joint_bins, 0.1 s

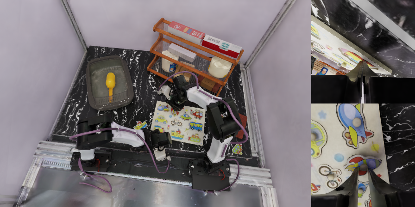R joints 26 105 68 -35 -15 -42, 322 -124 45, 15 35 -92, 94 -34 2, 12. L joints -77 107 53 -14 -20 80, 174 -29 15, 43 -26 -87, -36 83 -42, 0. Camera -165 -34 975, 48 3 -88, 6 -100 1

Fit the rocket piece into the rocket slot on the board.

128 128 128 128 128 128 0 128 128 128 128 128 128 0
